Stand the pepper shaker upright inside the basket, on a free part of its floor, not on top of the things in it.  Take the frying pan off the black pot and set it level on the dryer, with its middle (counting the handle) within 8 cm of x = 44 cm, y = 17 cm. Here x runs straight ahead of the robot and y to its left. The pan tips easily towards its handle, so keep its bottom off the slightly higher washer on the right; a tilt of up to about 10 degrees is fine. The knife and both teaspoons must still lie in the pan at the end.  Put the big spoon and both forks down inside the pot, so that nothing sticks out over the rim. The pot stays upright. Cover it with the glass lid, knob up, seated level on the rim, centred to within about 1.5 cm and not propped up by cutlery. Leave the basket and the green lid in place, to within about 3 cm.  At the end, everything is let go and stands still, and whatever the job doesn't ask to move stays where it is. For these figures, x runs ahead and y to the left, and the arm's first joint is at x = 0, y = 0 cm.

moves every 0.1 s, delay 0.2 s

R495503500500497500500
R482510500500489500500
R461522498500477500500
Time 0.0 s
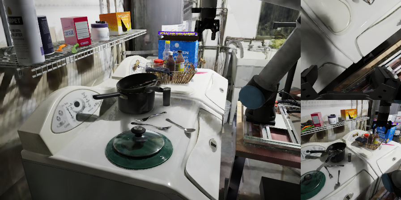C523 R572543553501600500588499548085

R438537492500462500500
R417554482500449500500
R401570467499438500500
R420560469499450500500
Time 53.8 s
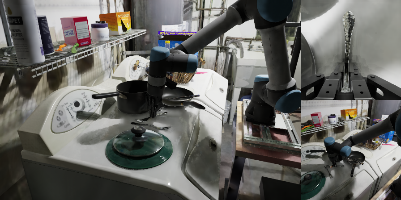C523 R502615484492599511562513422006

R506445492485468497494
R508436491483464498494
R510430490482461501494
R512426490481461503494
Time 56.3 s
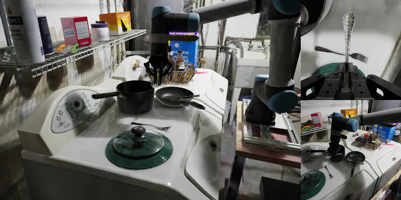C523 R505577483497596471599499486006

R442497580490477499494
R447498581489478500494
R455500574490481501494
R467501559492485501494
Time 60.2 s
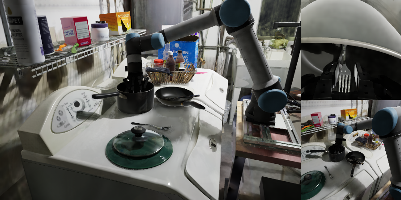C523 R482605515508591458598500517026

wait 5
R503484486501497501500
R510449456502488502500
R522414427504480504500
R521421433504481503500
R524422434504482503500
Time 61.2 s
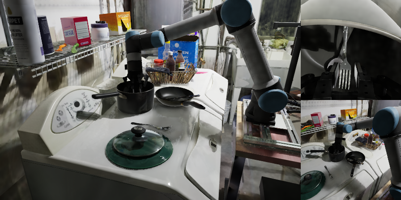C523 R483598510509591460597500522026

R519446455503488502500
R513465470502492502500
R508480483501495501500
R504490491
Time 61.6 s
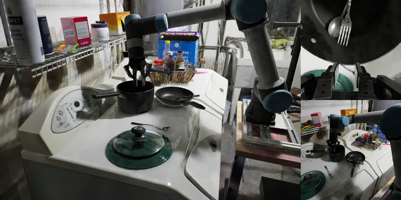C523 R488580495512593464593502536026

R502494495
R502497497
R501498498
hold
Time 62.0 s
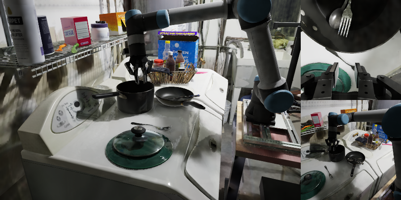C523 R489579494512593465593502538026

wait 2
R501507494501496501500
R505524477504483504500
R511546454508466507500
R518568432512449509500
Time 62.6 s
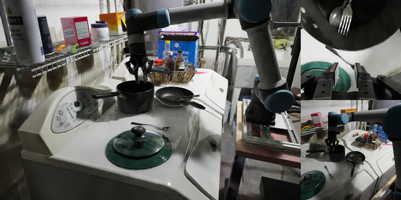C523 R489579492512593465592503540026

R525582419514438510500
R529583418514436510500
R527570431511446507500
R521550452508462505500
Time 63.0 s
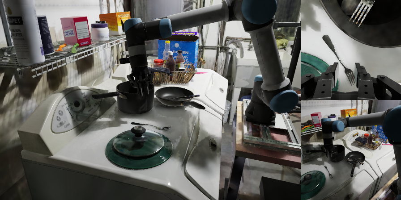C523 R494593476516597481567504575026

R514532472505477502500
R508520486503488501500
R505513494501494500500
R503510498
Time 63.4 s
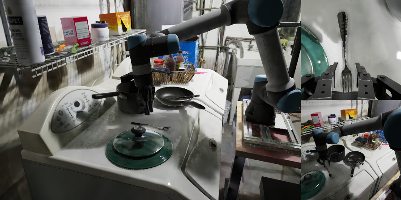C523 R498604465515599492540501591026

R502508499
R501507500
R501505500
R500503500
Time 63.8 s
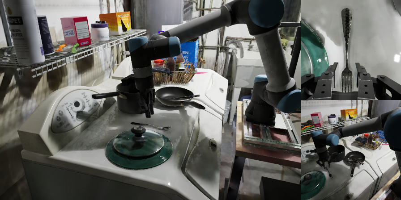C523 R499605464515599493538501593026

hold
hold
hold
R500498500
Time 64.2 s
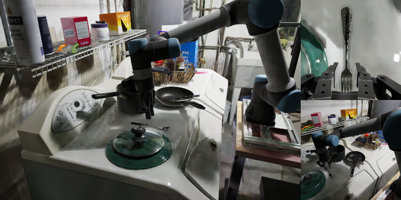C523 R499607464516598493538500593026

R500498500
R500498500
R500498500
R500498501
R499498501
R500509500
R502528498500498500500
R503539497
R504536497
R503528498
R503518498
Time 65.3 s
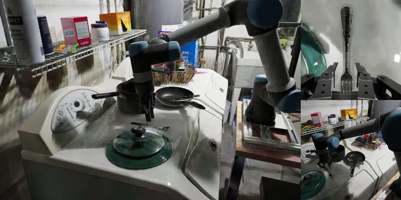C523 R499612464516599493537501593026

R502511499
R502507499
R501506499
R501504499
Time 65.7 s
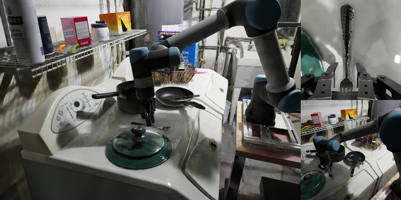C523 R499615463516599493537501593026

R501503500
hold
hold
hold
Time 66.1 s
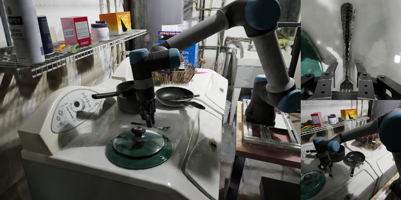C523 R500616463516598493537500593026

R499499500500499500474
R499500500500499500474
R499500500500499500474
hold
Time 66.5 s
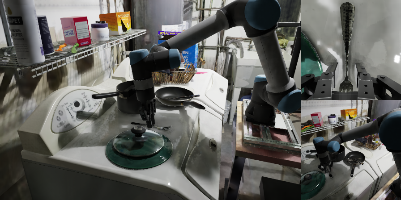C523 R500617463516598493536500593022

R499499500500500500482
R499499500500500500495
R500499500500500500495
R489475514502500507495
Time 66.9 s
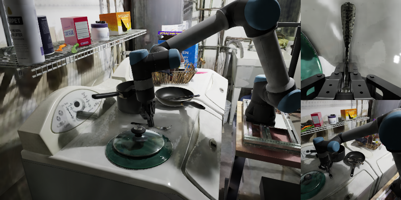C523 R499615464515599494536500593005

R471420548508499523495
R460363582514500538495
R465373576513500535495
R476401560510501527495
R486412553509502523495
R493441536506501515495
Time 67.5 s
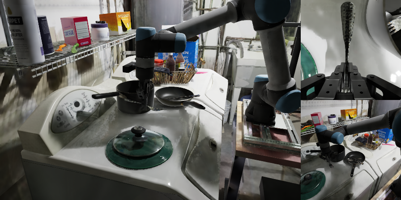C523 R491590479490599503535500594005

R496459525504501510495
R499475515503501506495
R500487508501501503495
R501493505
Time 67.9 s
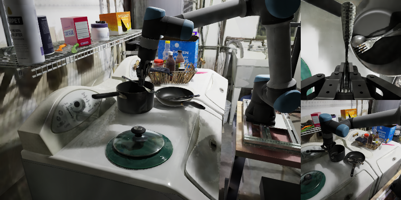C523 R489577487479597508535500593005

R501496503
R501498502
hold
hold
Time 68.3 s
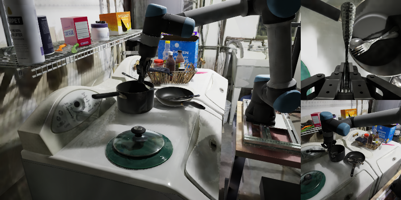C523 R489575488478597508536500593005

hold
R497501508501500501495
R490501528502499505495
R484501555503499510495
R480500579505499515495
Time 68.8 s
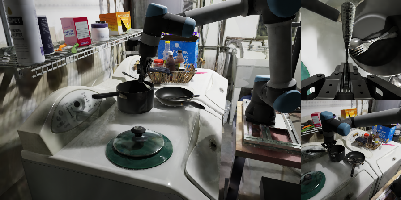C523 R488575489477597509536500593005

R481499590507500517495
R486498581507500515495
R491498558505500510495
R496499536503500506495
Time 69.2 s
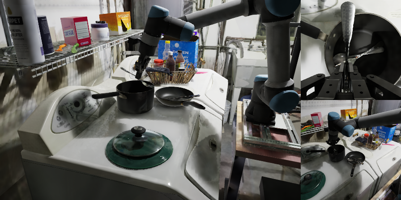C523 R484575508466593512536501593005

R498499519502500503495
R499500509
R499500503
hold
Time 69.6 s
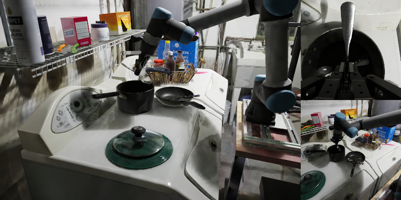C523 R483575516461591515536500593005

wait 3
R498520500
R496561500
R498601500
R501610499
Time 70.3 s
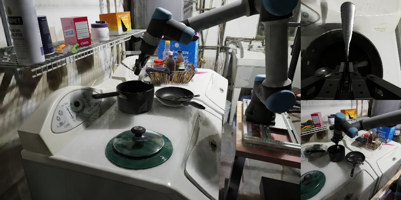C523 R482580517460590515536500593005

R503589499
R504560499
R504534499
R502518499
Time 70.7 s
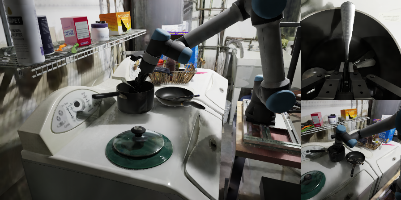C523 R482600517460590515536500593005

R501508499
hold
R500497499
R500495499
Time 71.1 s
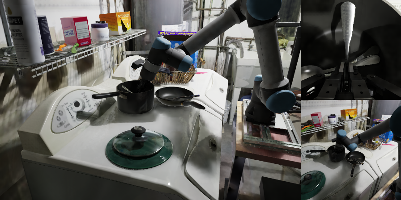C523 R483606517460591515536500593005

R500495499
R500495500
R499495500
R499495500
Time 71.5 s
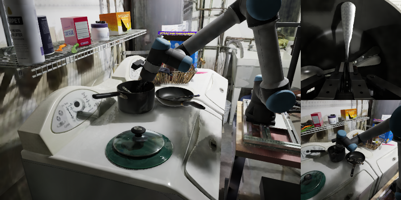C523 R483606517461591515536500593005

R498496500
R499497500
R499498500
hold
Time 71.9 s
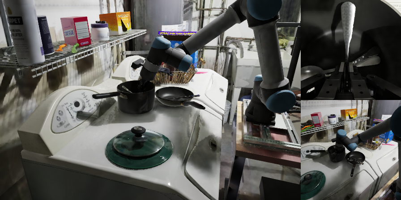C523 R483605516461591515536500593005

R499500500500500500521
R499500500500500500521
R500500500500500500521
R500500500500500500521
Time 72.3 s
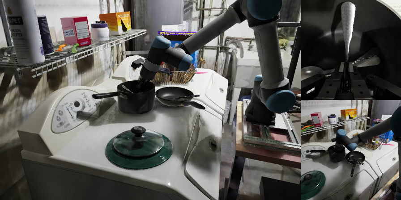C523 R483605516461591515536500593005

R500494500499500498516
R499489499499500497500
R499483499498500496500
R499479499498500495500
